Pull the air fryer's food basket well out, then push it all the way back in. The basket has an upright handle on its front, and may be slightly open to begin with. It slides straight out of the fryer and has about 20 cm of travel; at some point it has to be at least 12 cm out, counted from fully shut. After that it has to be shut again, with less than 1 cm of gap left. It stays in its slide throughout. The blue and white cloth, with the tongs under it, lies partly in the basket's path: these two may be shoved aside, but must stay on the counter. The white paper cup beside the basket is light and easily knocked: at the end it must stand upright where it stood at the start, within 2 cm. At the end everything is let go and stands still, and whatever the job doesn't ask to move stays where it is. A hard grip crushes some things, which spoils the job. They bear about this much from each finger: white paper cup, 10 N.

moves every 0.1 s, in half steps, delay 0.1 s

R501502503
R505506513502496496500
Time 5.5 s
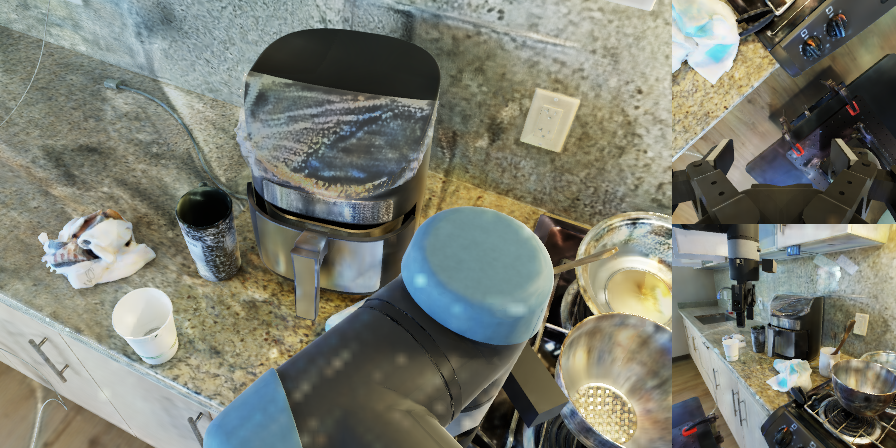C551 R516640289497600497538498407085

R511512529505492494500
R516520547509486491500
R518526561510482489500
R516532576513478486500
R511536586514474484500
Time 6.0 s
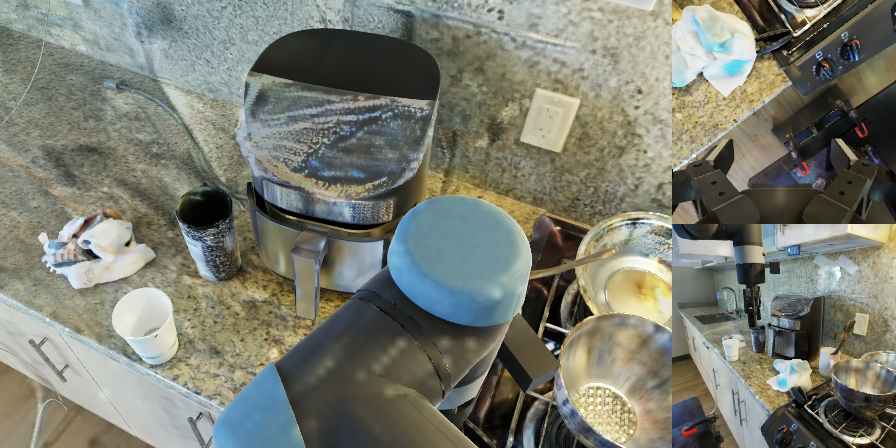C551 R520643298504600503546501411085

R506540596517472482500
R499542603517468482500
R490542608520468481500
R478542609521466479500
R467540610521466479500
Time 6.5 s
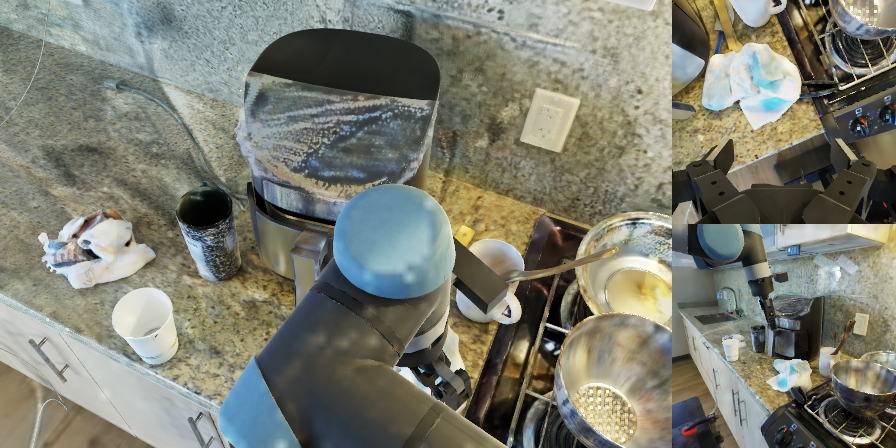C551 R520650321516597520565505424085

R456540605523464480500
R445536600523466480500
R436534590524466480500
R429530582523468480500
R425528571521470483500
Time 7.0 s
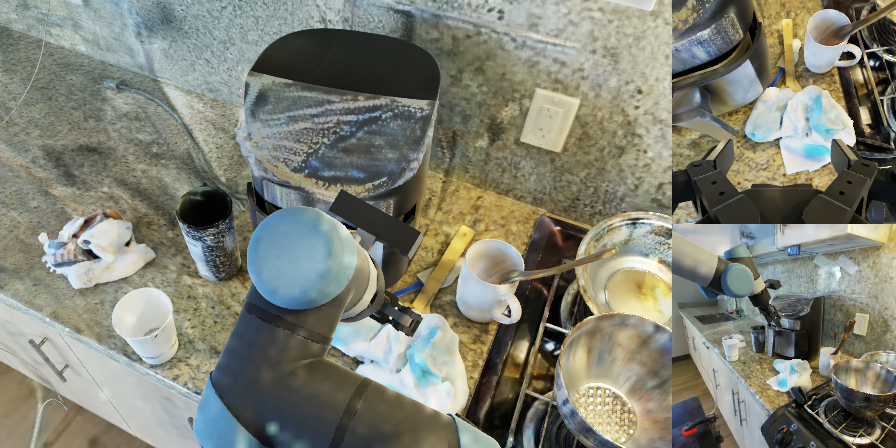C551 R510656345524587544583505445085

R423524561520472485500
R424522549519474487500
R430520538517476486500
R436516528514480489500
R447514519510484492500
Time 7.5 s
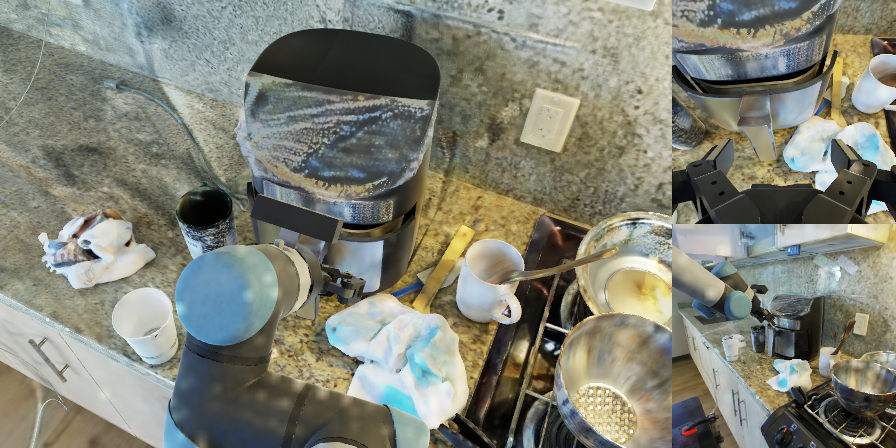C551 R494660358523575562593502464085

R460512510509490495500
R473512505505494498500
R488510501
R496510498
R499508497
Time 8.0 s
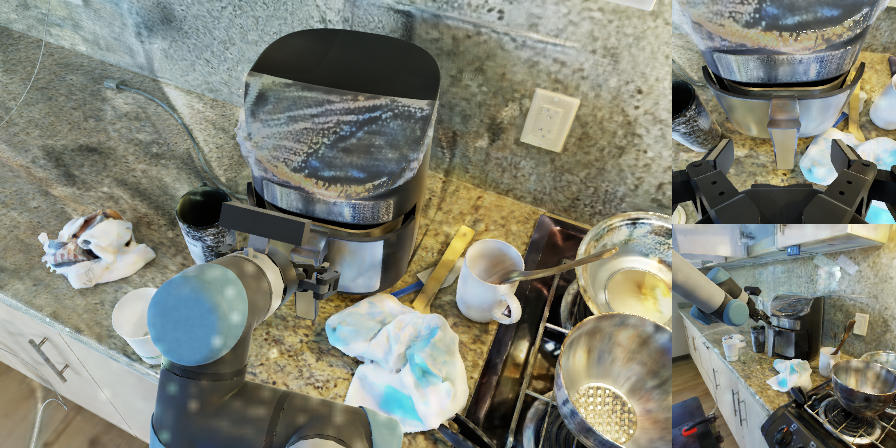C551 R487660360521570568595501470085

R499508497
R499508497
R499508497
R499504497
hold
hold
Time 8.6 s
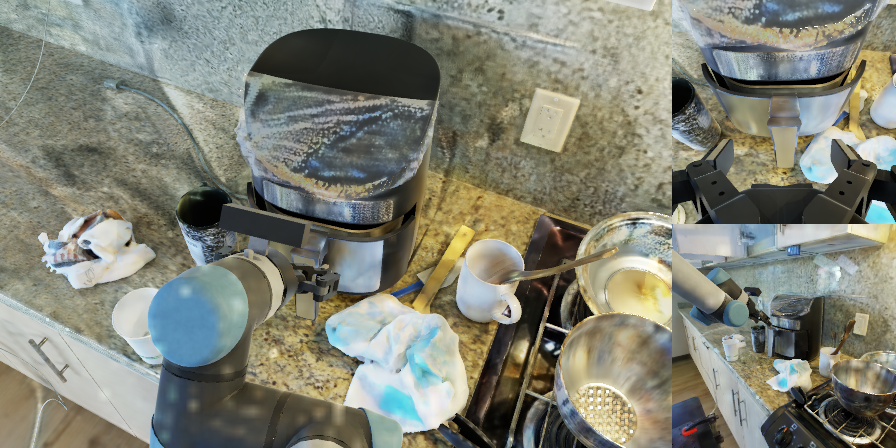C551 R487661360521571568595501470085

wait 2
R506520516
R518566550500498500500
R529610580500496500500
R526606572
R515558540
R506514511
